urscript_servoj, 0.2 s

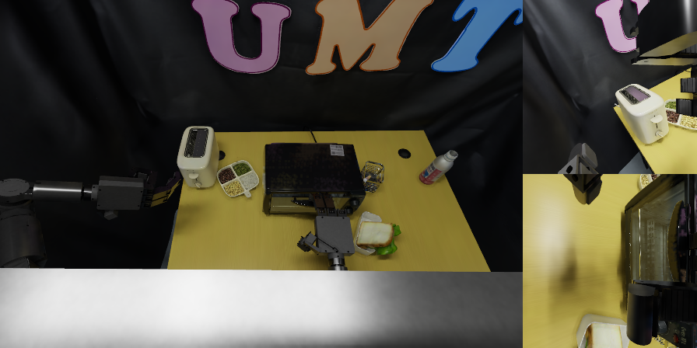R joints -115 104 -142 61 44 71 124, 341 -164 196, 24 24 -94, -84 53 -8, 124, tips -60 -29 152, -110 -179 143, -87 -201 139, -6 -90 64. L joints -91 -74 -124 75 -71 -107 4, 462 382 306, 84 33 -44, 33 -94 -7, 128, tips -62 48 146, -95 191 126, -74 219 119, -11 105 32. Torso joints 289. Base. Camera 61 0 970, 53 1 -85, 1 -100 0
servoj([-2.0105, 1.8117, -2.4821, 1.0597, 0.7619, 1.2436, 2.1611]) # right
rq_move(0) # right
set_thumb([-0.060, -0.029, 0.152]) # right
set_index([-0.110, -0.179, 0.143]) # right
set_middle([-0.087, -0.201, 0.139]) # right
set_ring([-0.006, -0.090, 0.064]) # right
servoj([-1.5887, -1.2881, -2.1701, 1.3099, -1.2329, -1.8704, 0.0695]) # left
rq_move(2) # left
set_thumb([-0.062, 0.048, 0.146]) # left
set_index([-0.095, 0.191, 0.126]) # left
set_middle([-0.074, 0.219, 0.119]) # left
set_ring([-0.011, 0.105, 0.032]) # left
set_torso([0.289])
set_base([0.000, 0.000, 0.0000])

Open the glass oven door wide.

servoj([-2.0274, 1.8107, -2.4893, 1.0468, 0.7493, 1.2675, 2.1632]) # right
set_index([-0.111, -0.181, 0.143]) # right
set_middle([-0.088, -0.203, 0.138]) # right
set_index([-0.095, 0.192, 0.126]) # left
set_base([0.000, 0.000, 0.0014])
